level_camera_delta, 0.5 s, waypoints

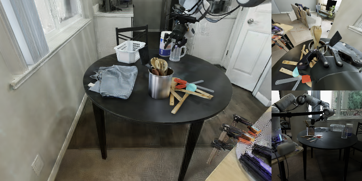R 191 293 867, -51 49 -71, -83 -9 54, 41. Camera 551, 1 56 83, 100 -1 0

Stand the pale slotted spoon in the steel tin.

R506499496497498497499
